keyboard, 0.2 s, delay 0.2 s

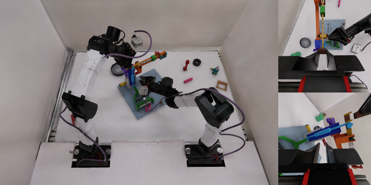R 1 795 548, -89 11 45, 13 -87 48, 20. L -61 658 555, 56 75 36, 52 2 -85, 24. Camera 950, -1 87 50, 100 1 0

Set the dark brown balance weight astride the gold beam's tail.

R> x1 L> x24
